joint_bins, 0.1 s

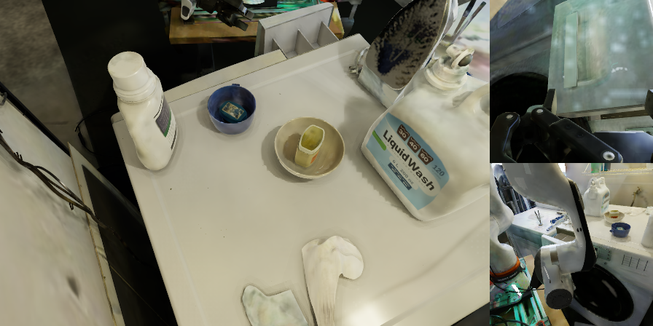R joints -40 13 -14 -162 58 108 -63, 234 -24 -55, 33 85 -41, 54 19 82, 84. Camera 1047 -65 595, -46 1 -89, 4 100 -1

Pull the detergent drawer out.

128 128 128 128 128 128 128 255
